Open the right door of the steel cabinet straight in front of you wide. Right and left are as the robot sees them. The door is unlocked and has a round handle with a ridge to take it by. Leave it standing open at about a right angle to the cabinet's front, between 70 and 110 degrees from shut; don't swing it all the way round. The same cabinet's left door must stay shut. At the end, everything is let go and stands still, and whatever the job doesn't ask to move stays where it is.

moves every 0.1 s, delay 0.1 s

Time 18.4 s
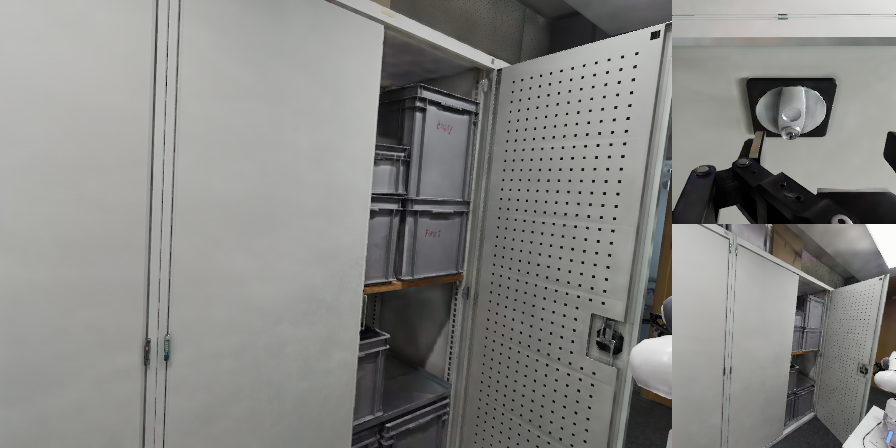C505 R741597550400500494500400500088e735559480

hold
hold
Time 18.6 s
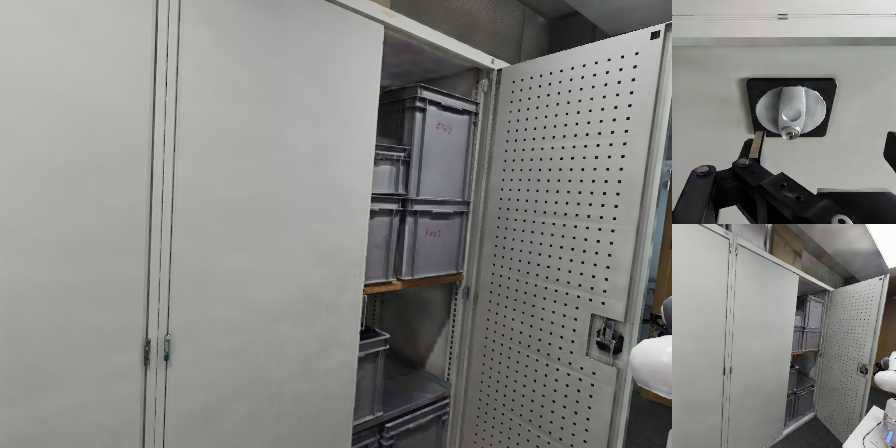C505 R741597550400500494500400500088e735559480

done
